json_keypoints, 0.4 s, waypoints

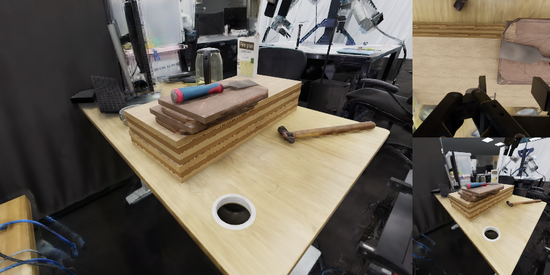R 502 43 369, 28 3 -96, -11 99 0, 58. Camera 164 513 357, 70 -51 -50, -61 -79 -4
{"arm": {"points": [468.7, 40.2, 484.0, 506.1, 4.5, 368.8, 497.4, 82.4, 368.5]}}

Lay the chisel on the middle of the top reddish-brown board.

{"done": true}
